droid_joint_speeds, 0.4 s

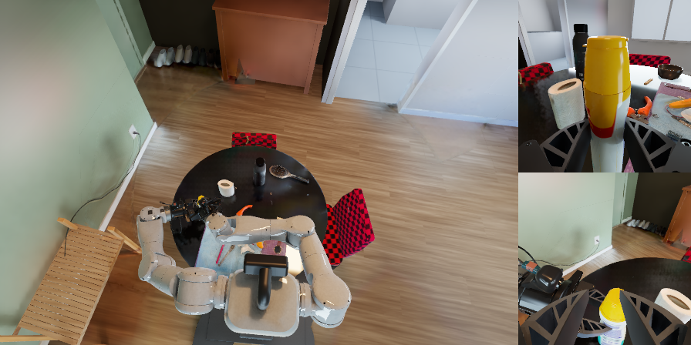R joints -26 -99 -3 -84 88 16 -58, 407 317 257, 68 57 -47, 64 -77 0, 32. L joints 70 -44 -77 -42 -36 -21 -84, 445 334 133, 45 -86 -26, -89 -46 0, 36. Camera -105 20 1429, 51 2 -86, 8 -100 2

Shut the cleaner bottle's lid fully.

[0.00, 0.00, 0.00, 0.00, 0.00, 0.00, 0.00, 0.64, 0.00, 0.00, 0.00, 0.00, 0.00, -0.02, 0.00, 0.31]
